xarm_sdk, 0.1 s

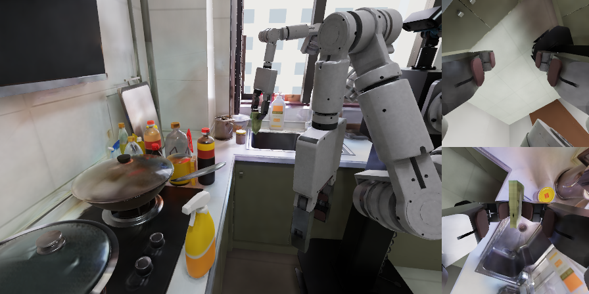R 527 -414 422, 12 0 -99, 43 -90 5, 22. L 443 426 357, -8 -6 -100, -65 -75 10, 102. Camera 636 881 767, 8 -92 -38, -100 -9 0
right.set_servo_cartesian([526.9, -413.9, 422.1, 176.9, -6.2, 25.9])
right.set_gripper_position(183)
left.set_servo_cartesian([443.3, 425.7, 356.7, 174.4, 1.1, -41.2])
left.set_gripper_position(850)

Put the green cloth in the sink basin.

right.set_servo_cartesian([501.1, -442.4, 447.1, 177.5, -6.2, 22.8])
right.set_gripper_position(176)
left.set_servo_cartesian([443.3, 425.7, 356.7, 174.4, 1.2, -41.2])
